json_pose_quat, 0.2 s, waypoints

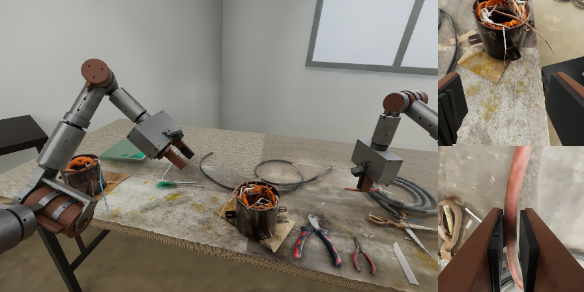R 694 -493 76, 0 0 -100, 100 -5 0, 10. L 650 86 211, -18 -71 -68, -97 26 0, 50. Base. Camera 139 1 503, 90 -2 -44, -2 -100 1
{"right": {"position": [0.694, -0.493, 0.076], "rotation": [0.002, -0.724, -0.689, 0.002], "gripper": 0.010}, "left": {"position": [0.650, 0.086, 0.211], "rotation": [0.314, 0.559, -0.727, 0.244], "gripper": 0.050}, "base": [0.000, 0.000, 0.000]}

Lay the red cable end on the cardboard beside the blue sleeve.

{"right": {"position": [0.673, -0.539, 0.085], "rotation": [-0.001, -0.755, -0.656, -0.004], "gripper": 0.000}, "left": {"gripper": 0.051}, "base": [0.000, 0.000, 0.001]}
